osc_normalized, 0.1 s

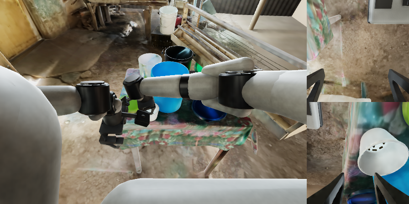R 518 76 107, 10 -23 -97, 98 17 6, 39. L 348 180 171, 0 0 -100, -100 1 0, 89. Base. Camera 66 60 625, 69 0 -72, 0 -100 0

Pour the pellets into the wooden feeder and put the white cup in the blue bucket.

[0.008, 0.004, -0.017, 0.003, 0.005, 0.011, 0.11, 0.000, 0.000, 0.000, 0.000, 0.000, 0.000, -0.98, 0.000, 0.000, 0.000]
